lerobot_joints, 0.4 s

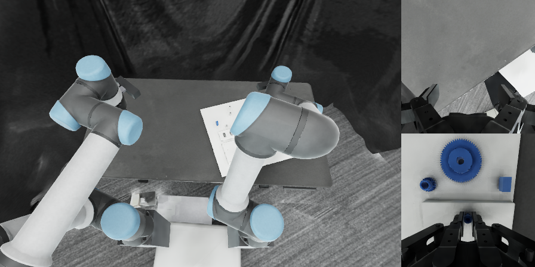R joints -204 -70 113 -134 -90 -40, 540 -344 44, 0 0 -100, 28 -96 0, 11. L joints -204 -117 115 -89 -89 17, 332 252 310, 1 1 -100, -65 -76 -1, 85. Camera -92 -42 1046, 46 2 -89, 1 -100 -2
{"right_j1.pos": -204.0, "right_j2.pos": -69.8, "right_j3.pos": 113.4, "right_j4.pos": -133.7, "right_j5.pos": -89.9, "right_j6.pos": -40.2, "right_grip.pos": 13, "left_j1.pos": -203.9, "left_j2.pos": -116.9, "left_j3.pos": 114.9, "left_j4.pos": -88.6, "left_j5.pos": -89.4, "left_j6.pos": 16.6, "left_grip.pos": 100}

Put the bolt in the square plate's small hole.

{"right_j1.pos": -204.0, "right_j2.pos": -70.5, "right_j3.pos": 112.6, "right_j4.pos": -132.2, "right_j5.pos": -89.9, "right_j6.pos": -40.2, "right_grip.pos": 1, "left_j1.pos": -203.9, "left_j2.pos": -116.9, "left_j3.pos": 114.9, "left_j4.pos": -88.6, "left_j5.pos": -89.4, "left_j6.pos": 16.6, "left_grip.pos": 100}
